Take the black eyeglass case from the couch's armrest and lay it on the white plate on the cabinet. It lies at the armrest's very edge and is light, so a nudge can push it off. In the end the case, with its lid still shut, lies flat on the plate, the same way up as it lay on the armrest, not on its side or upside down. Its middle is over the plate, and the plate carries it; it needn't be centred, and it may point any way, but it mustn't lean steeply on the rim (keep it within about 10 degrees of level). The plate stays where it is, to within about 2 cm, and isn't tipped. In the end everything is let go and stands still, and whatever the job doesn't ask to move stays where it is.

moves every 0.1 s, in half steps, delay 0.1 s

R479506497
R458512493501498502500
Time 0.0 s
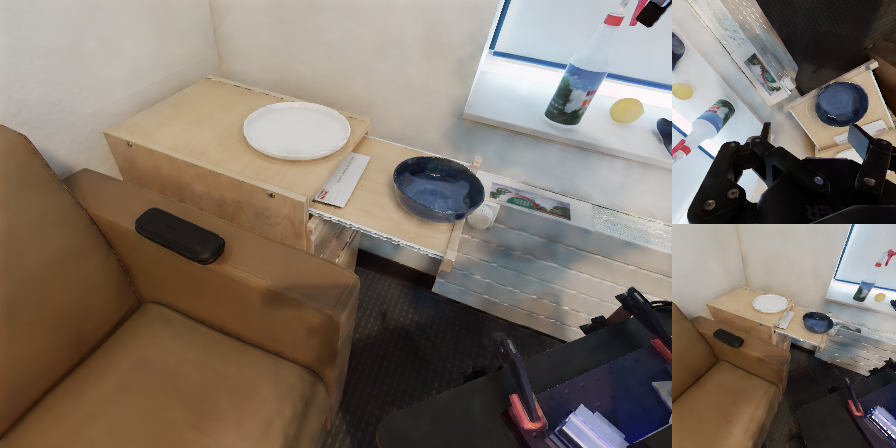C545 R607530376502595530414517452086e617437241

R418520490499494503500
R385528487500492504500
R353538484503490508500
R335546482502488511500
R323552479502486511500
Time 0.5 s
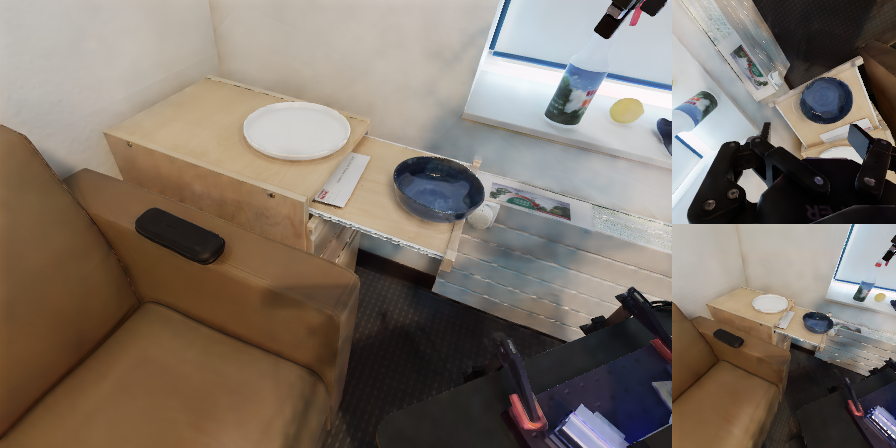C545 R590534374499595530416516447086e617437243

R322556480500484512500
R322558480500482512500
R323560482501482513500
R323562482501480513500
R323564482500480514500
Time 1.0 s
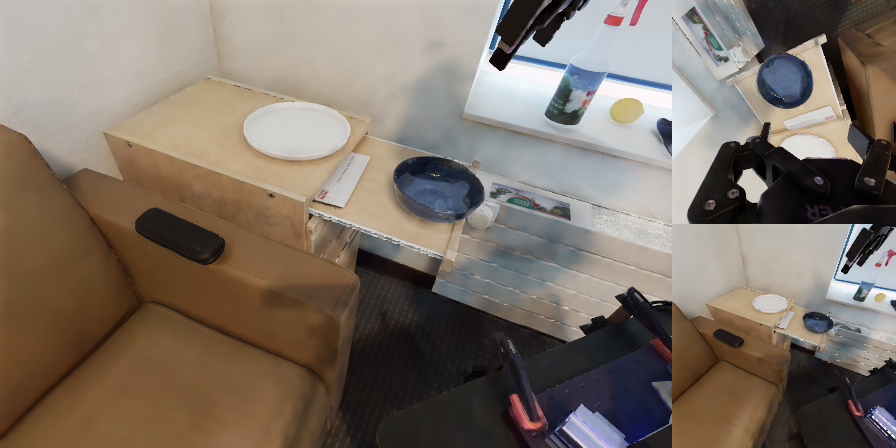C545 R558544369489595531423512437086e613434254

R322568485499478513500
R320568489499478513500
R318570492499478513500
R314574495499480513500
R315578496499480513500
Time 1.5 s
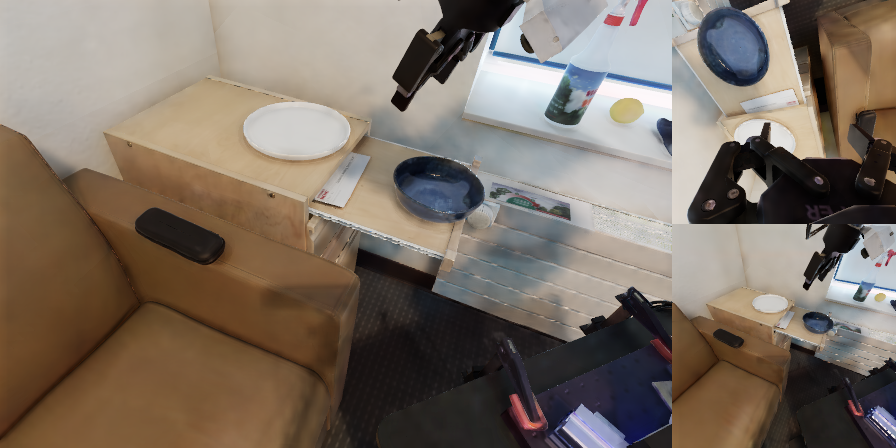C545 R527556363478593529434507425086e601433270

R315582496499480513500
R315586496499480513500
R317590495499480513500
R318594497500482512500
R321598497500482512500
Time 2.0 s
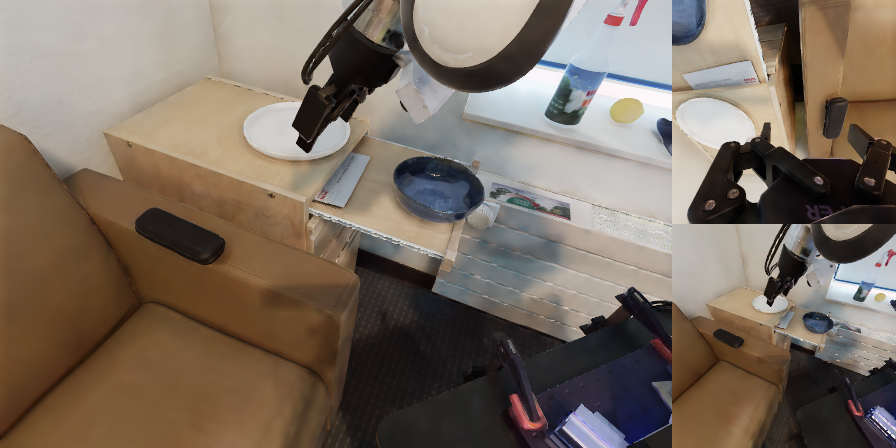C545 R496570359467591524445503417086e582439289

R324602498501484509500
R329606502503486508500
R341602506502492506500
R351598507503494505500
R372588510
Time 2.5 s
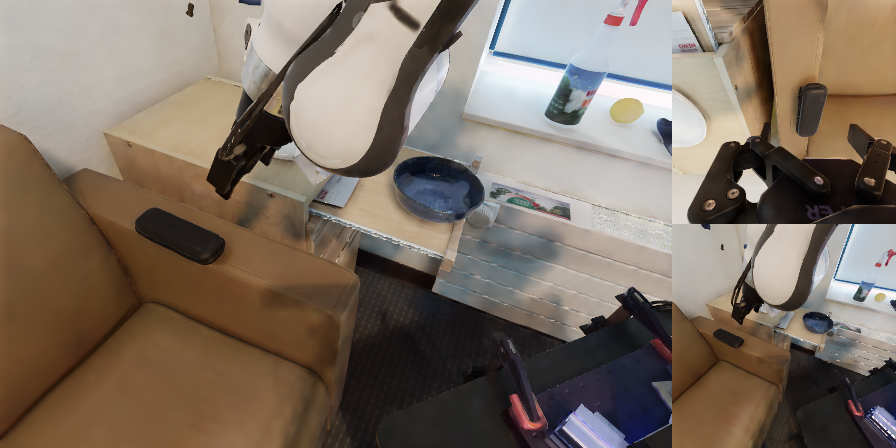C545 R467588354461590520453499412086e562454300

R390576513
R411560513
R429546514
R450526515
R467512516
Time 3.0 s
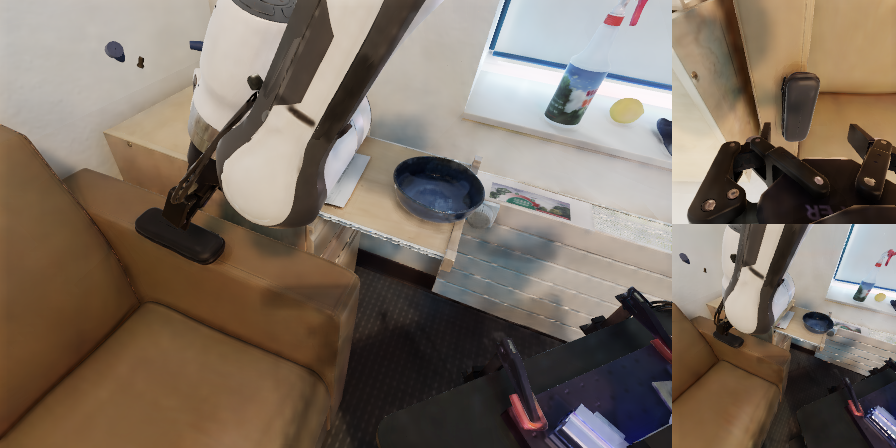C545 R452601353460590519455499411086e548468302

R479502516
R487496513
R489496509
R491496508
R492498505
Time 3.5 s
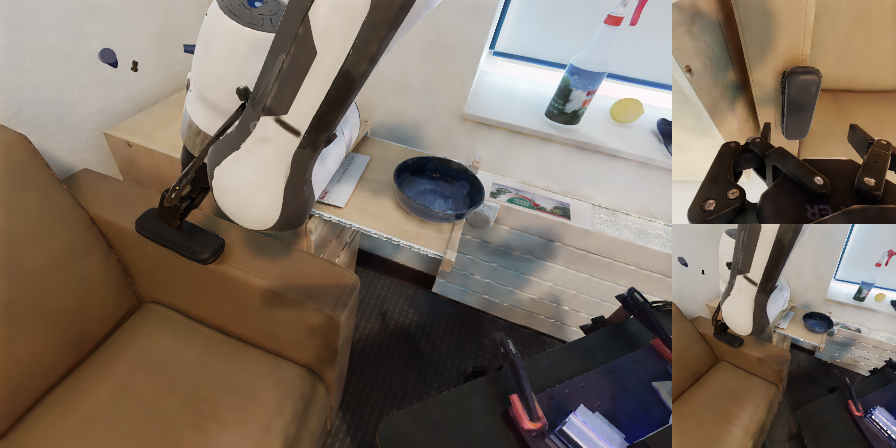C545 R449602355460589520455500411086e547471303

R495500503
hold
hold
hold
hold
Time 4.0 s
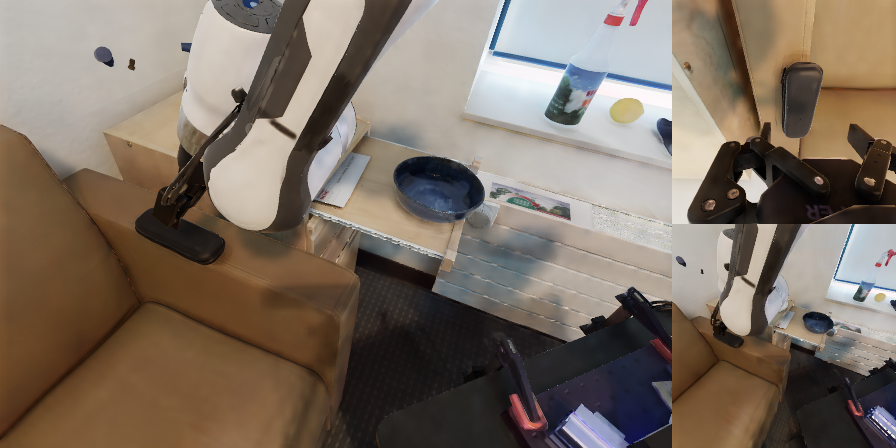C545 R448602355459589521454500411086e546472302

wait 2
R495520503
R488538507
R478562514501500502500
R470578519503500505500
R460584523503500505500
R454586524503500508500
R451578524502500506500
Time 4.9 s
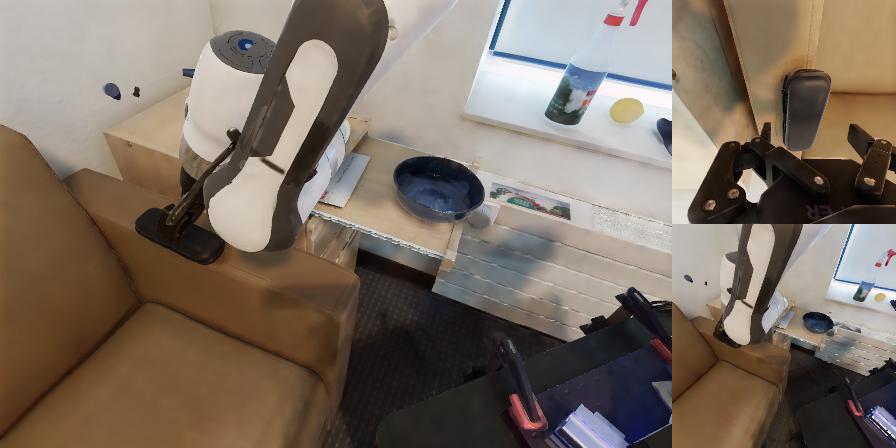C545 R446613357460589521454501411086e542480304

R452570526502500506500
R456558523502500506500
R459550521
R466540517
R471534514
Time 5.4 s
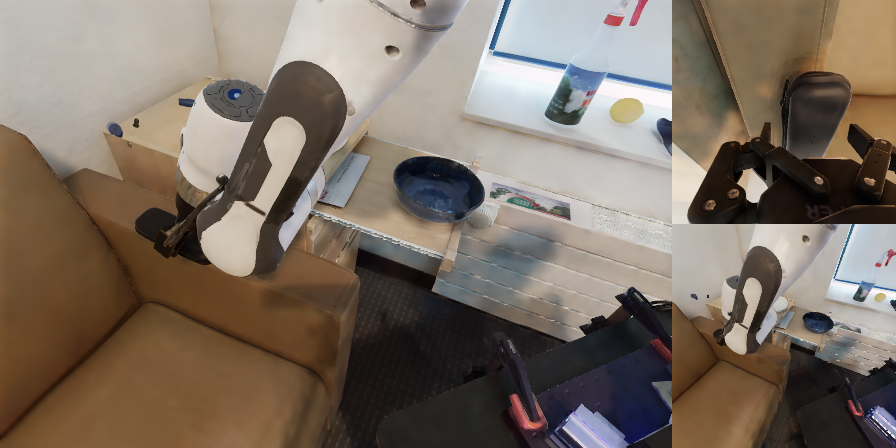C545 R440625360459588522454501411086e537494307

R479522508
R484512505
R489506502
R494502502
R496500500
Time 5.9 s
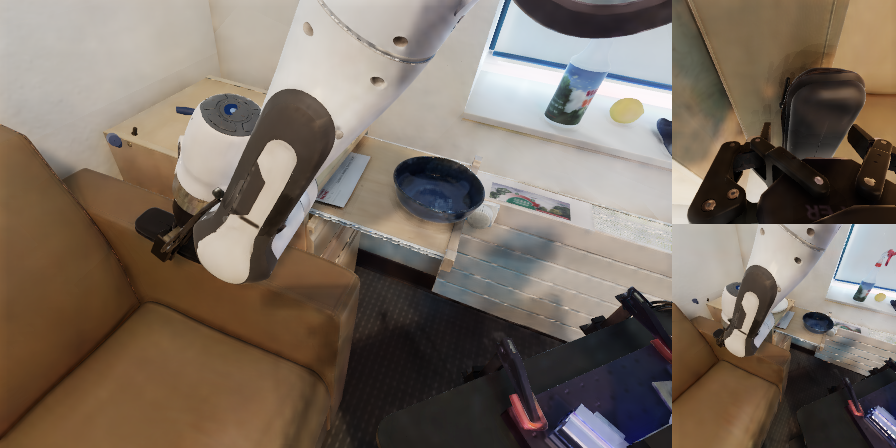C545 R437628362458588522455501411086e536499307

hold
hold
hold
hold
hold
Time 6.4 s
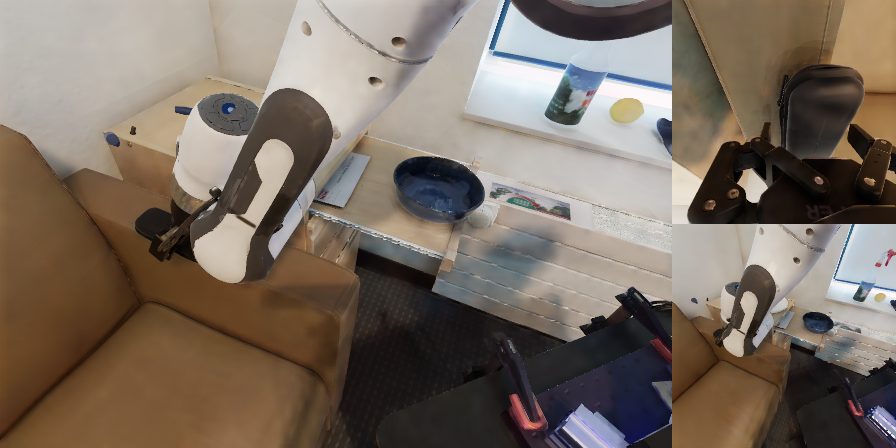C545 R437628362458588522454500411086e536499307

hold
hold
hold
hold
hold
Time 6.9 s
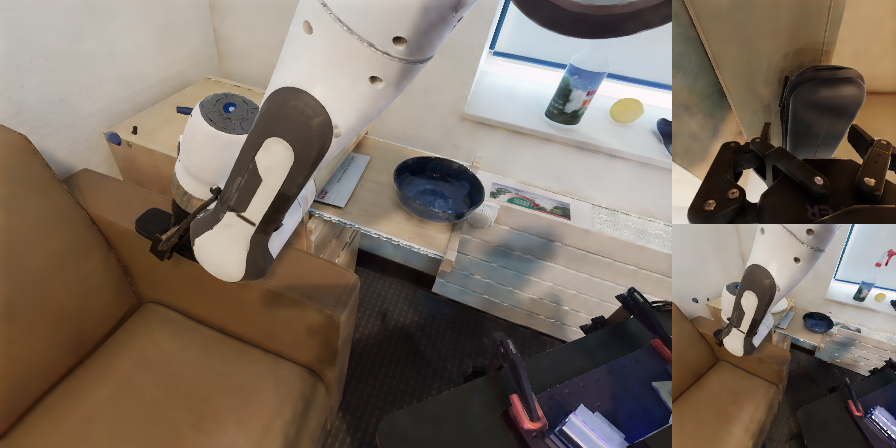C545 R437628362457588522454500411086e536499308

hold
hold
hold
hold
R500500500500500500460
R500500500500500500460
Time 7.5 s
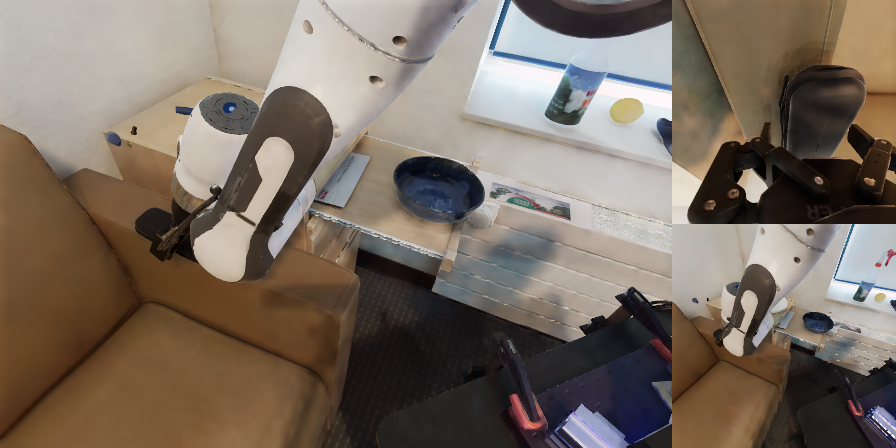C545 R437628362457588522454500411084e537499308

R500500500500500500460
R500500500500500500460
R500498500500500500460
R500500500500500500460
R501484502500500500460
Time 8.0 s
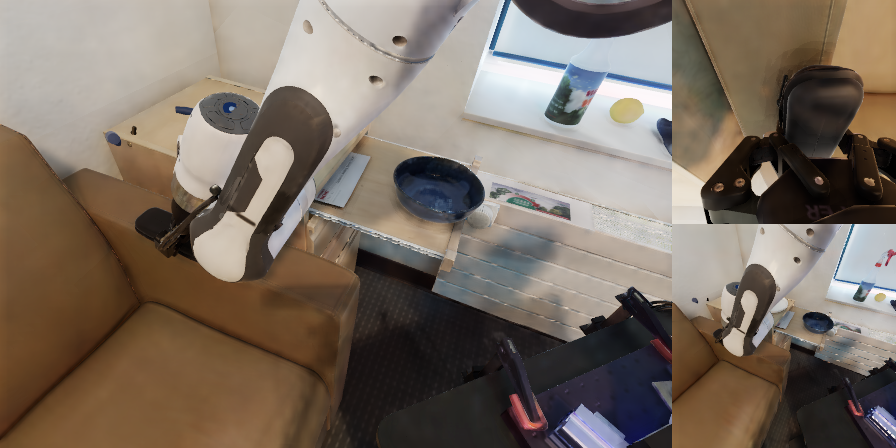C545 R437628362457588522454500411057e537499308

R501470502500500500460
R507444512500500500460
R515420519
R534398542499502498490
R552386559
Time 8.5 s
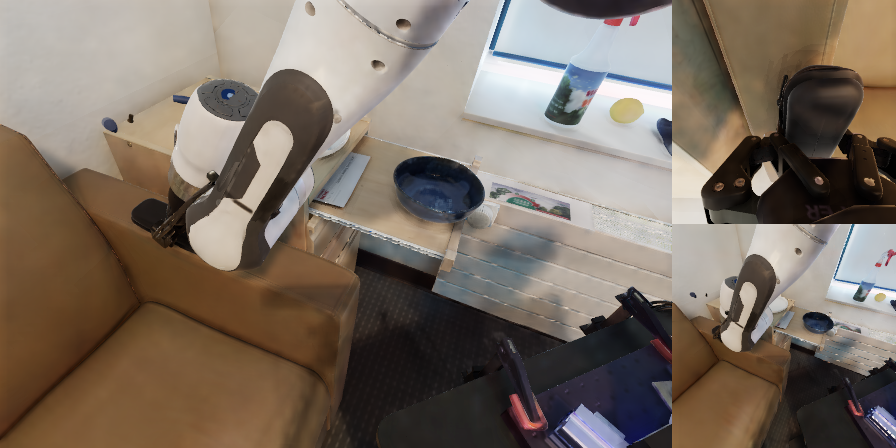C545 R435623365456587522454500411056e538497309

R575392581498506497490
R588402594498510497490
R596422603500514496490
R597438604500516496490
R592454605498516497490
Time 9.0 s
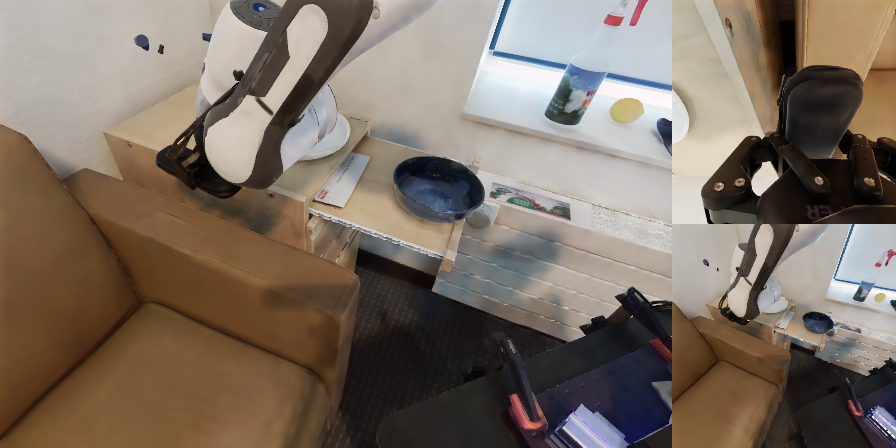C545 R446606386458587526448500415056e547486316

R589464607498518497490
R585472612497518499490
R580478620499520498490
R575486623498520501490
R569494627498520501490
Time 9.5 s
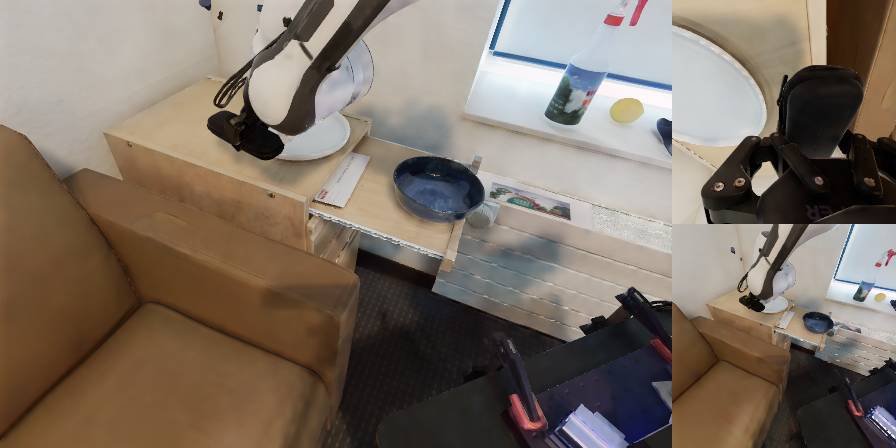C545 R463601409463588530438501422056e556484324

R564508627499518503490
R558520629501516502490
R550530620501512502490
R543536613501508502490
R531538594
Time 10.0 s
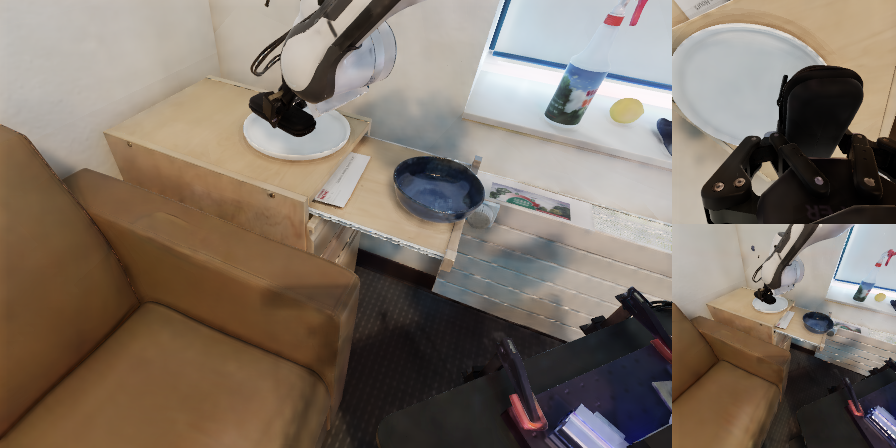C545 R478602432467588533430501429056e562491332

R522540583
R512536564
R503534550
R494522532
R490512521
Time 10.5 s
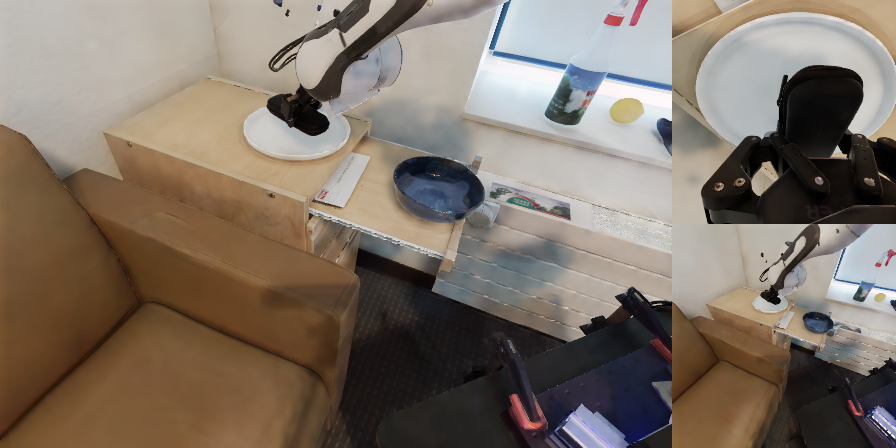C545 R485609444467589533429500430056e565502337

R489502512
R490498506
R492496505
R493496504
R495498503
